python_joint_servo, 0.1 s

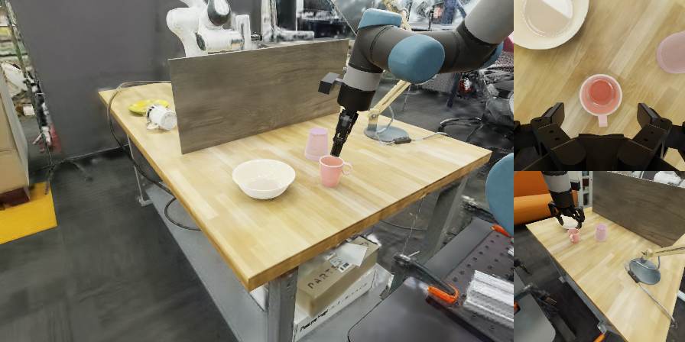R joints -201 -78 132 -151 -82 -51, 477 -3 111, 15 9 -98, 50 -87 0, 85. Camera 26 574 441, 71 -51 -49, -59 -81 -2
arm.servo_j([-3.506, -1.358, 2.303, -2.628, -1.438, -0.882])
arm.gripper.move(0.085)

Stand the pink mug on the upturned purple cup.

arm.servo_j([-3.500, -1.322, 2.304, -2.664, -1.439, -0.875])
